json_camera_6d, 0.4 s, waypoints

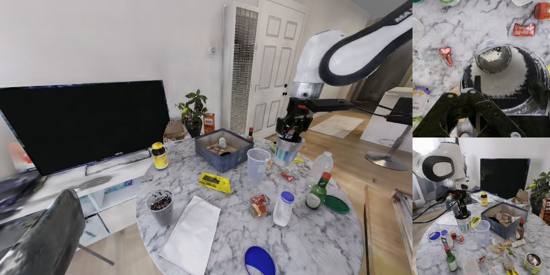R 332 11 532, -2 89 45, -97 10 -23, 61. Camera 529, -3 -89 -45
{"arm": {"position": [0.332, 0.011, 0.532], "rotation": [0.249, 0.441, -0.862, -0.968, 0.096, -0.230], "gripper": 0.061}}

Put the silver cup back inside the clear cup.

{"arm": {"position": [0.295, -0.037, 0.575], "rotation": [0.232, 0.435, -0.870, -0.973, 0.119, -0.199], "gripper": 0.062}}
